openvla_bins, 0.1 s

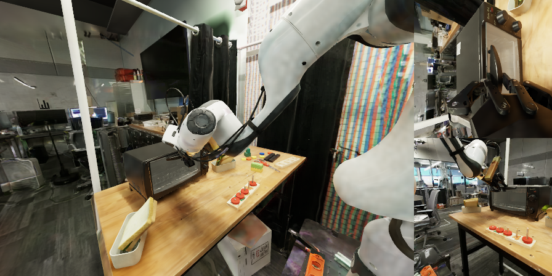R -110 77 651, -28 33 90, 43 88 -19, 27. Camera 421, -4 -97 -24

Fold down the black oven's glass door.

135 134 123 133 127 132 0
